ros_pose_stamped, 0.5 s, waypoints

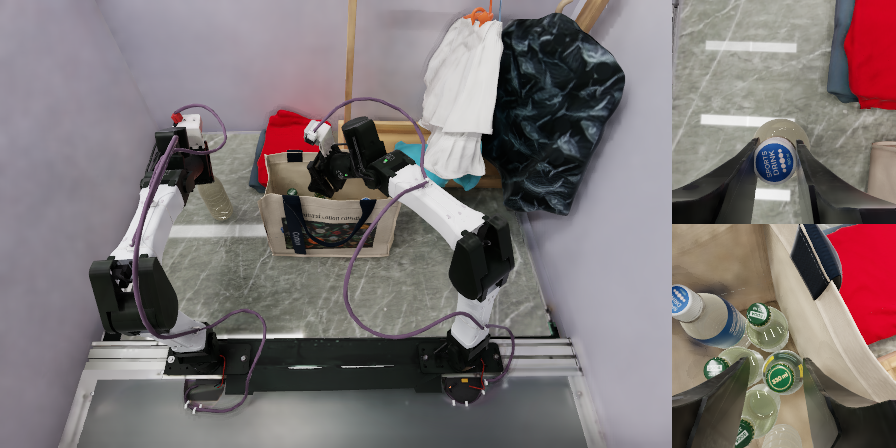R 382 45 227, 34 79 -51, 92 -40 -1, 47. L 430 337 203, 80 6 -59, 7 -100 -1, 30. Camera -176 10 961, 51 -1 -86, -1 -100 1
right_pose: {position: {x: 0.3823, y: 0.0450, z: 0.2270}, orientation: {x: -0.730, y: -0.474, z: -0.410, w: 0.273}}
right_gripper: {position: 0.0470}
left_pose: {position: {x: 0.4302, y: 0.3368, z: 0.2030}, orientation: {x: -0.892, y: -0.030, z: -0.451, w: 0.018}}
left_gripper: {position: 0.0302}

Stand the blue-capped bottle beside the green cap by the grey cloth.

right_pose: {position: {x: 0.3805, y: 0.0403, z: 0.1682}, orientation: {x: -0.730, y: -0.477, z: -0.408, w: 0.271}}
right_gripper: {position: 0.0469}
left_pose: {position: {x: 0.4296, y: 0.3369, z: 0.2044}, orientation: {x: -0.891, y: -0.031, z: -0.453, w: 0.019}}
left_gripper: {position: 0.0006}
